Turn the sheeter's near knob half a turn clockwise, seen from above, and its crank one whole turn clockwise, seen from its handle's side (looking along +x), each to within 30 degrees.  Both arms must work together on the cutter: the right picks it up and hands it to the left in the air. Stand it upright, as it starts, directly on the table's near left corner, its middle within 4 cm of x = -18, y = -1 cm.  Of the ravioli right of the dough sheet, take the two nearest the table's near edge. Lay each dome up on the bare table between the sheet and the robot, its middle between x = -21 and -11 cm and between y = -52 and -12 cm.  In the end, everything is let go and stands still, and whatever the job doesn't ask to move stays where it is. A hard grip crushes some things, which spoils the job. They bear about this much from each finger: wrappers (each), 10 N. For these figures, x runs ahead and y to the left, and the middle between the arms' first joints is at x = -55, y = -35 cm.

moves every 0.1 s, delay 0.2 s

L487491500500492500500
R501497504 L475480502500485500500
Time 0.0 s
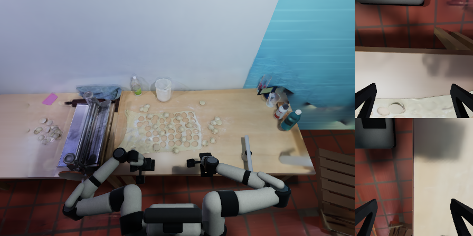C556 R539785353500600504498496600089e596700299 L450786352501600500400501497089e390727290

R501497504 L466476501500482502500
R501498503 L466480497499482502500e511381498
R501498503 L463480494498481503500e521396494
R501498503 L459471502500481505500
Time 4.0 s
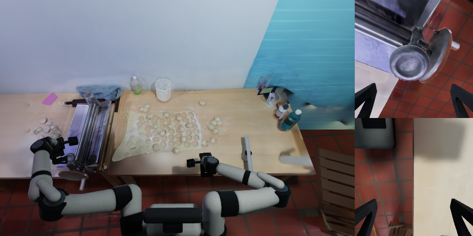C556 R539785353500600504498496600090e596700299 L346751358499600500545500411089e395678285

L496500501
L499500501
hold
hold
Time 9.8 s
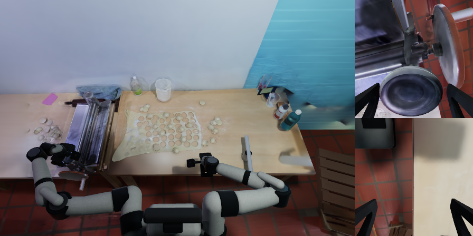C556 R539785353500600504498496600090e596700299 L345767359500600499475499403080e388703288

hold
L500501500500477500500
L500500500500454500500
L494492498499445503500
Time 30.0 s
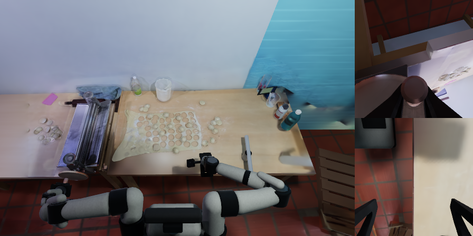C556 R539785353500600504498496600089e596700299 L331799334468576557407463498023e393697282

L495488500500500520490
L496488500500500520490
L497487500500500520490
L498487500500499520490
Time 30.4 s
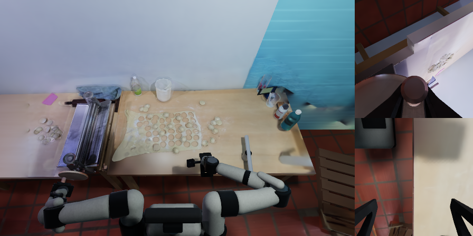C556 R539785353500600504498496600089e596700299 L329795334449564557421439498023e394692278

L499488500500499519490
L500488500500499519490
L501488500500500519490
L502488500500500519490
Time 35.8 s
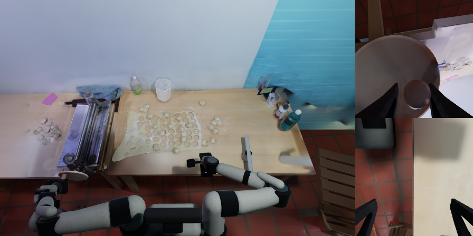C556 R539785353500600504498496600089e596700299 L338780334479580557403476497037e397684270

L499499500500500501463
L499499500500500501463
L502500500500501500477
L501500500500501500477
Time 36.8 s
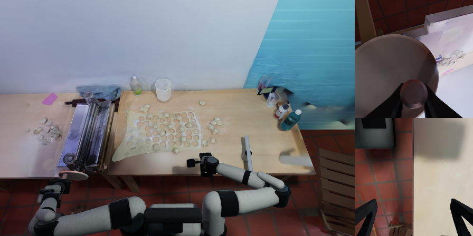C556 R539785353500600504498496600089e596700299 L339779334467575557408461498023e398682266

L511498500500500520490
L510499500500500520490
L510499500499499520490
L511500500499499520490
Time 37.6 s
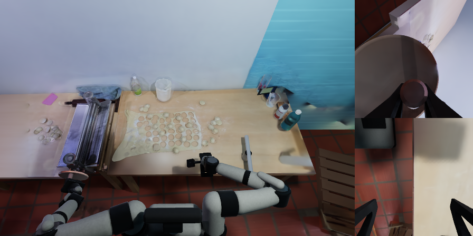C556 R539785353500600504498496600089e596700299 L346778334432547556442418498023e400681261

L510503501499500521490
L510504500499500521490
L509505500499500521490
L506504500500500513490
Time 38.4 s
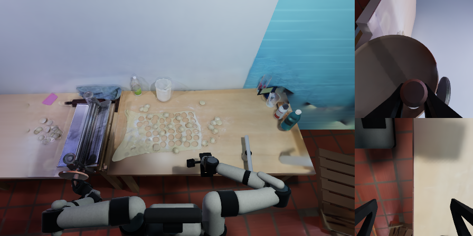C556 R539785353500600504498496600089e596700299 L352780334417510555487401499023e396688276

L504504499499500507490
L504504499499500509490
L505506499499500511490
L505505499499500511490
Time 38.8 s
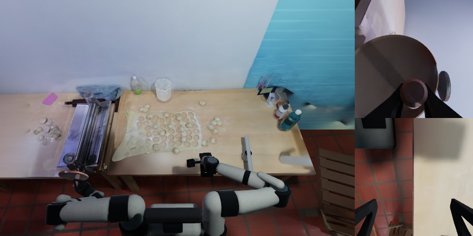C556 R539785353500600504498496600089e596700299 L354781334417501555499400499023e395692281

L504504499499500506490
L502503499
hold
hold
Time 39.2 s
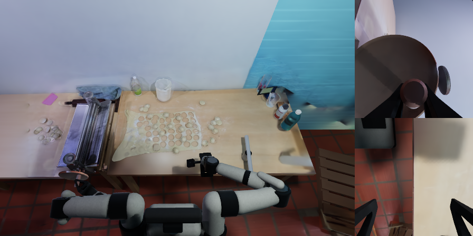C556 R539785353500600504498496600089e596700299 L355782334417492555509400500023e395697285

hold
hold
L501502499
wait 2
L500501500500500493516
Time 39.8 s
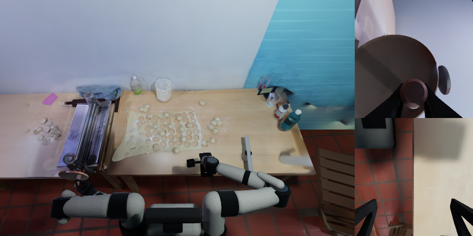C556 R539785353500600504498496600089e596700299 L355782334417491555510401500023e395697285

L500501500500500485516
L500503500500500478514
L499497500502500480500
L498496500502500481500
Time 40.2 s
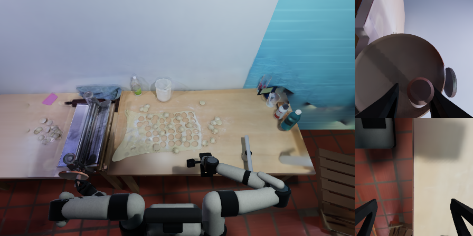C556 R539785353500600504498496600089e596700299 L355784334417507555493400501037e395693281

L499496500502500481500
L499496501502500481500
L499496501502500481500
L500496501502500481500
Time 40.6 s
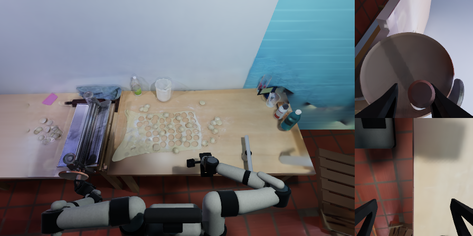C556 R539785353500600504498496600089e596700299 L355785334421527555469405501037e396687273

L500495502502500481500
L500495503503500481500
L500496502503500481500
L499497502502500481500
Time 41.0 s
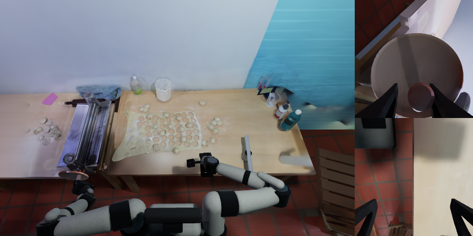C556 R539785353500600504498496600089e596700299 L356786333432549555441419500037e398682265

L499497502502500481500
L499496502502500481500
L500496501502500481500
L499496501501499480500
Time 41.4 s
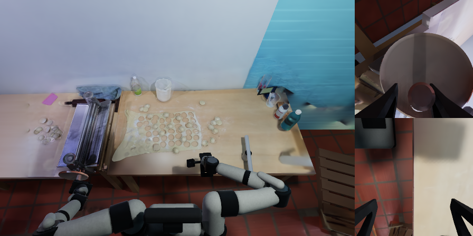C556 R539785353500600504498496600089e596700299 L357786334446564555423436500038e399681261

L498496501501499481500
L498496502502500482500
L498497501502500482500
L498497501502500489500
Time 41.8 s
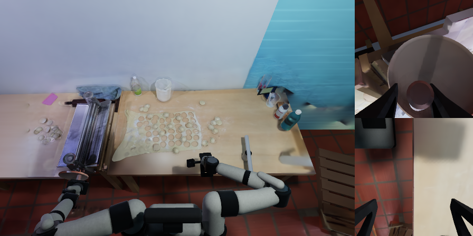C556 R539785353500600504498496600089e596700299 L357786334466576555408460498038e399680261

L498496504502500497500
L499496503
L499496503
L498496503
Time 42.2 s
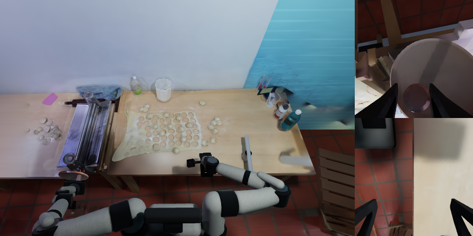C556 R539785353500600504498496600089e596700299 L357787333476580556404472498038e399681263

L498496503
L498496502
L499497502
L499498501
L499498501
hold
L499499500500500501462
L499499500500500500462
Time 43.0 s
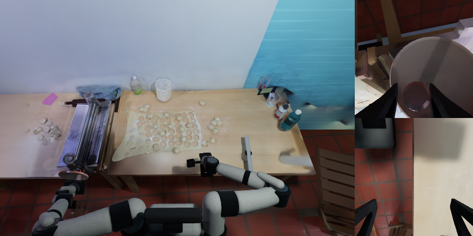C556 R539785353500600504498496600089e596700299 L357786334476579556404472498038e399681263

L501500500500501500476
L502500499500501500478
L502500500500501500478
L501500499500500500478
L502504499500500508490
L503507499500500516490
L504508501500501521490
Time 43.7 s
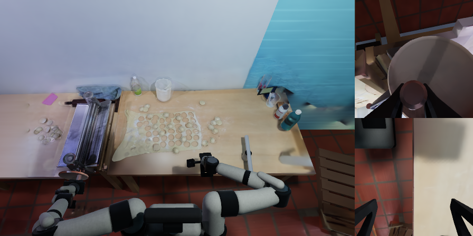C556 R539785353500600504498496600089e596700299 L357786334474578556405470497023e399681263

L503508501499501521490
L503509500499500521490
L502509501500500521490
L502510500500501521490
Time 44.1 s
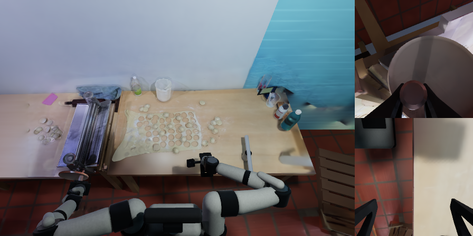C556 R539785353500600504498496600089e596700299 L358789334455569556416446498023e399681263

L502510500499500521490
L501510499499500521490
L500511499499500521490
L499510500499501521490
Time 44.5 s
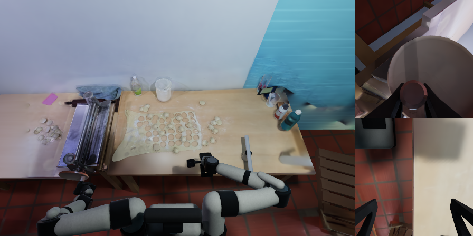C556 R539785353500600504498496600089e596700299 L358793334437554556434425498023e397685269

L499510500499501522490
L498510500499501522490
L498510499499501522490
L498509499499501519490
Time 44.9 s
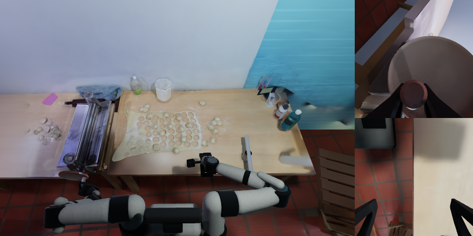C556 R539785353500600504498496600089e596700299 L357796334424534555458409498023e395692279

L498507500499500517490
L498506499499500514490
L500504500499500508490
L499503500499500507490
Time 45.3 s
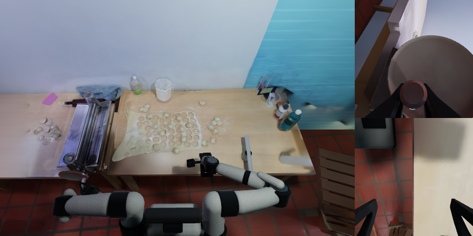C556 R539785353500600504498496600089e596700299 L355799334418515555482402499023e395700288

L499504500499500510490
L498505500499501512490
L498505499499501511490
L499503499499500507490
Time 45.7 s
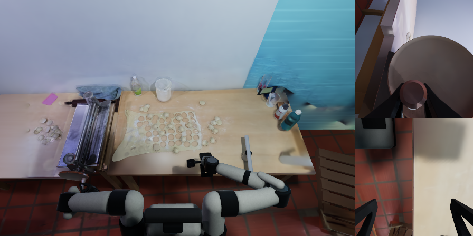C556 R539785353500600504498496600089e596700299 L354800334417505555493400499023e395705291

L501502499499500503490
hold
hold
hold
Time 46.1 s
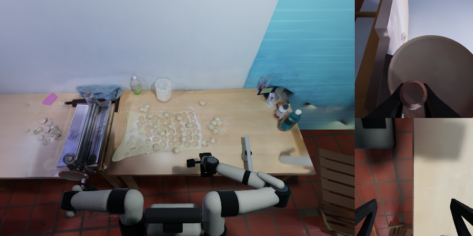C556 R539785353500600504498496600089e596700299 L354800334417500555500400500023e396709293

hold
hold
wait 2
R513497502502493499471 L501501500500500500533
R527493504504485498471 L500501500500500500533
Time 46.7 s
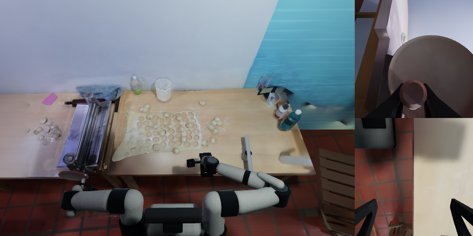C556 R539785353500600504498496600089e596698297 L354800334417499555501400500023e396709293

R539490504505483496484 L503497486500496493529
R541491503504484495500 L506493474500492486508
R539492502504484495500e497474471 L510487471499490482500
R539492502504484496500e495477473 L510482477499490483500
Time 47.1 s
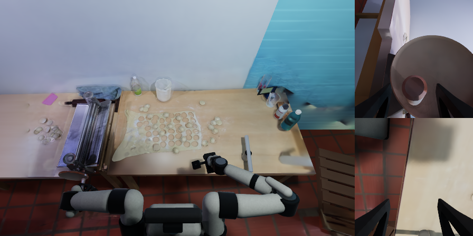C556 R547782356499599511477489597059e597692289 L356801331416504553496400501054e396707292

R535490507507485497500 L518476492500491485500
R531489510507487497500 L522473499499491487500
R525494505504489497500 L522476503499493489500
R525494507505490497500 L522476504499493489500
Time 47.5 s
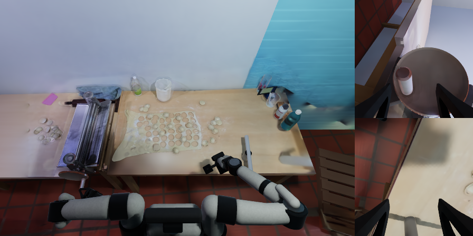C556 R561781356500599516455486588059e596684279 L363795324413525542473404502054e395694281

R525494506505489498500 L524476504498493489500
R526495505504489498500 L525474508499493489500
R525496505504489498500 L525474508499493489500
R522497505504488498500 L526475506499493488500
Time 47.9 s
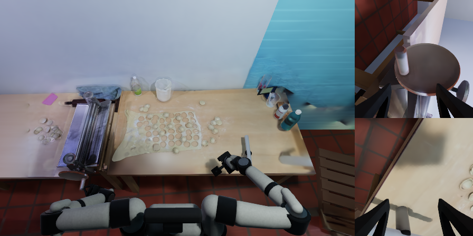C556 R570779357500598521441483579059e596682276 L373786324414540532459409503054e397685273

R522498504504488498500 L526476506499494488500
R522500503504488498500 L526476506499494488500
R523500503504488498500 L527476505498493488500
R522500503503489498500 L527476507499493489500
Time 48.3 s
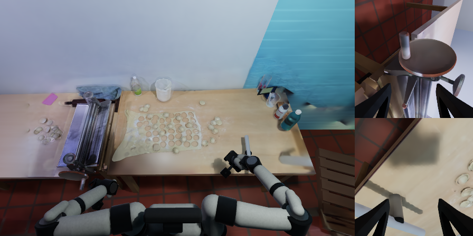C556 R579777360499596527428480566059e596681274 L383777326419554523445416502054e398681267

R526501503504487498500 L514484505500496494500
R530502504505483498500 L504494502
R534504504505482497500
R532504504504483497500
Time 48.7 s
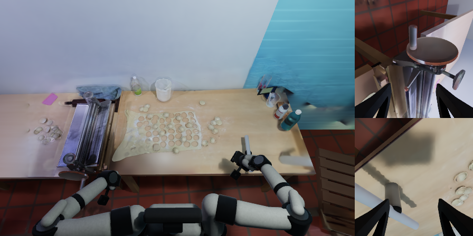C556 R589777361496595532416479550059e596682275 L392770329424563516436423500054e399679265

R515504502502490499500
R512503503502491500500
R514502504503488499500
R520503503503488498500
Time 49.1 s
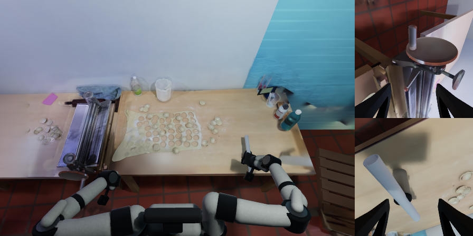C556 R601778362493593536407481532059e597683277 L391770329424563516436423500054e399679265

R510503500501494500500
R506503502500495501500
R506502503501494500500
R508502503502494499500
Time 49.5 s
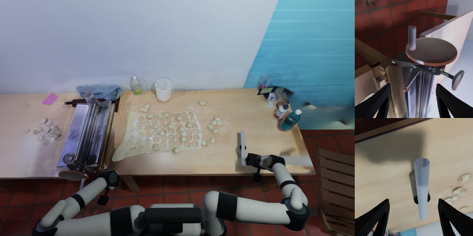C556 R607779363490592538404481520059e597685279 L391770329424563516436423499054e399679265

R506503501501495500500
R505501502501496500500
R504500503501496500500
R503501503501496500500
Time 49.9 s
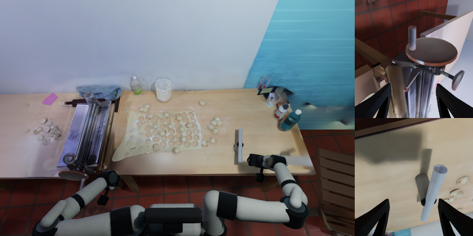C556 R610779363488592539402482513059e598686281 L391770329424563516436423499054e399679264

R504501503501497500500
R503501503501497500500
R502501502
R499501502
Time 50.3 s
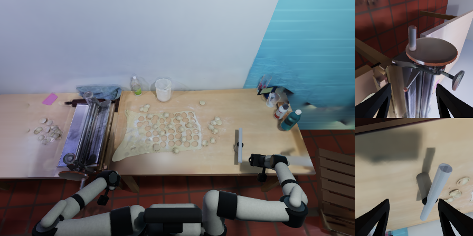C556 R612779363488591539402483509059e598686282 L391770328424563516436423499054e399679264

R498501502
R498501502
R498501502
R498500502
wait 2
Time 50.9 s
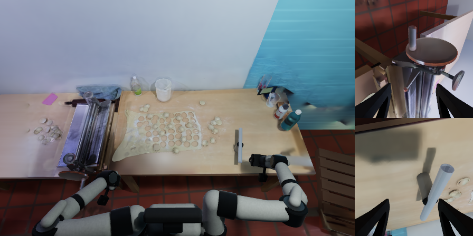C556 R613779364487591539402483508059e598687282 L391770328424563516436423499054e399679264

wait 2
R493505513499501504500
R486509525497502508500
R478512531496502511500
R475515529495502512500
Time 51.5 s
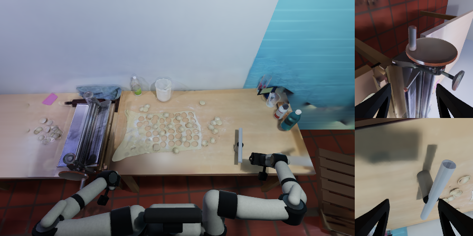C556 R612780369485591539403479510059e598690286 L391770328424563516436423499054e399679264

R478516529495503511500
R479515527495503510500
R483510516497501507500
R487512510498500504500e501518508
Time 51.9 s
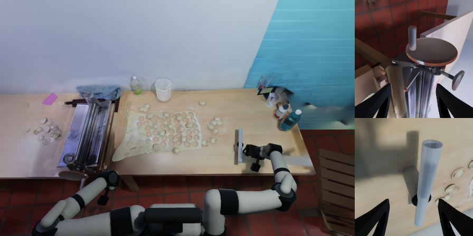C556 R606784379475590535406468514059e598699296 L391770328424563516436423499054e399679264

R493515506e502518504
R495520503
R495518498
R496512501
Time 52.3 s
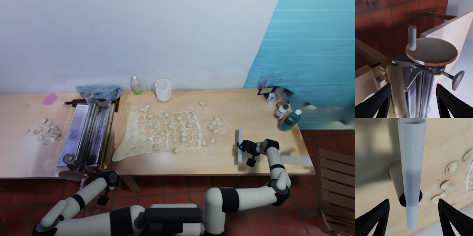C556 R601787386470589535408463515059e597706302 L391770328424563516436423499054e399679264

R500509501
R501509501
R499509502e502511498
R499508502e503511498
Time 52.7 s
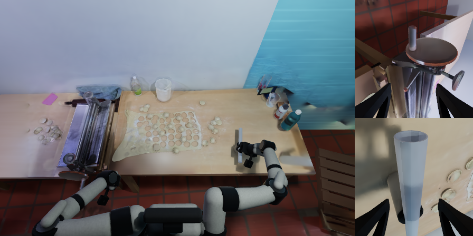C556 R599792385469589533409463515059e597709303 L391770328424563516436423499054e399679264

R498510498
R500512496
R499509498
R500506499
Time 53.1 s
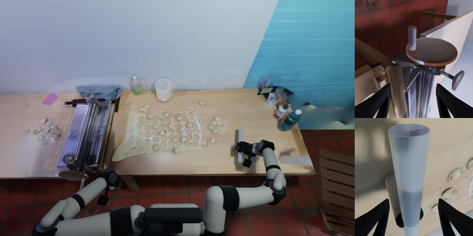C556 R598794387469589534409463515059e597712303 L391770328424563516436423499054e399679264

R501503499
R502502498e502504497
R501501499e502503497
R501503496
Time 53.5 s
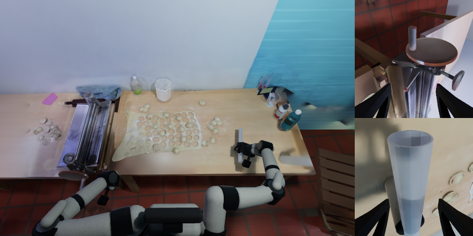C556 R598796387469589533409463515059e597713304 L391770328424563516436423499054e399679264

R503503496
R502501498
R502500499
hold
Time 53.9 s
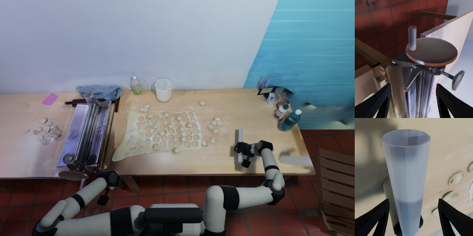C556 R597796387469589533409463515059e597714304 L391770328424563516436423499054e399679264

hold
hold
hold
hold
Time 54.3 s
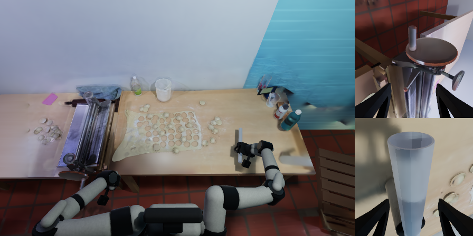C556 R598796387470590533408463516059e597714303 L391770328424563516436423499054e399679264

R500500500500500500460
R500500500500500500460
R500500500500500500460
R500499500500500500475
R500499501501500500477
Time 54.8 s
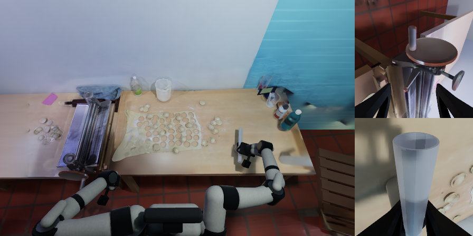C556 R598796387470590532408464516025e597714303 L391770328424563516436423499054e399679264

R500499500501501500477
R499500500500500500477
R497485499 L509500506500500495500
R493472497 L517501511499500490500
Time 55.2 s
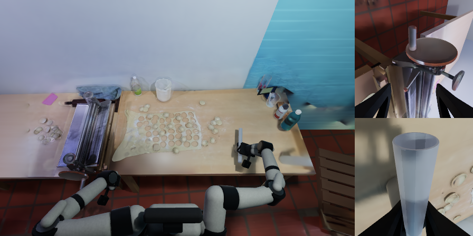C556 R598797387470590532408464516025e597714303 L391770328424563516436423499054e399679265

R493460498 L520499516500501488500
R487458502503500500490 L520499516499501488500
R478463500503500500490 L520500515498500487500
R473472498 L519499516499500488500
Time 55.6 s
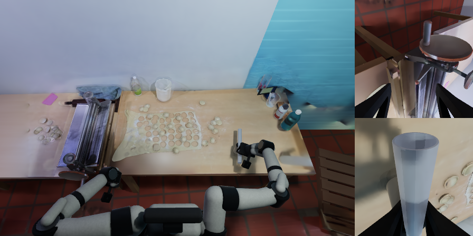C556 R595789383470591530408464517025e598708300 L398771332434574515425434500054e399678266

R470483496502499500490 L519499514499500488500
R469489496502498499490 L520500514499501488500
R466491497502498500490 L519500515499501488500
R464492498 L520501514498500488500
